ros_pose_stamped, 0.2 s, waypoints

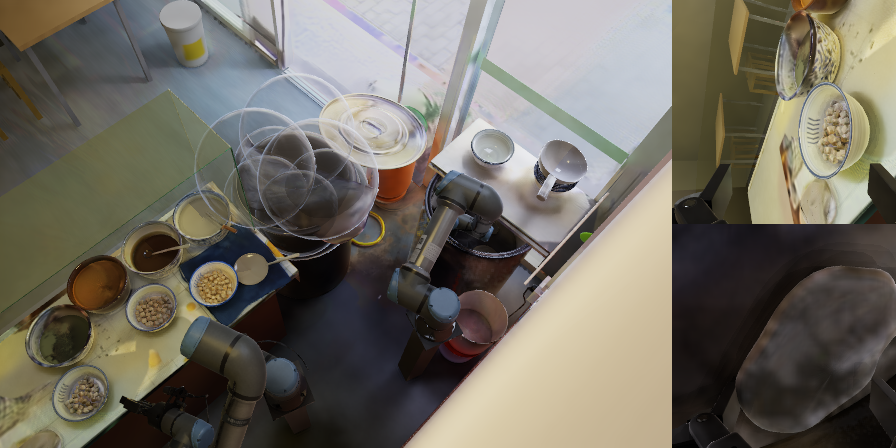R 379 -620 -347, -32 32 -89, -94 5 35, 87. L 111 759 257, 70 62 -35, -14 -37 -92, 88. Camera -423 294 1993, 43 -19 -88, -40 -91 0
right_pose: {position: {x: 0.3794, y: -0.6202, z: -0.3467}, orientation: {x: 0.651, y: -0.723, z: -0.230, w: 0.012}}
right_gripper: {position: 0.0869}
left_pose: {position: {x: 0.1111, y: 0.7585, z: 0.2573}, orientation: {x: -0.778, y: 0.266, z: -0.278, w: 0.496}}
left_gripper: {position: 0.0876}

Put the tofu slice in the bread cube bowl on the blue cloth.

right_pose: {position: {x: 0.3727, y: -0.6223, z: -0.3450}, orientation: {x: 0.649, y: -0.727, z: -0.225, w: 0.016}}
right_gripper: {position: 0.0875}
left_pose: {position: {x: 0.1111, y: 0.7586, z: 0.2570}, orientation: {x: -0.778, y: 0.266, z: -0.278, w: 0.496}}
left_gripper: {position: 0.0875}
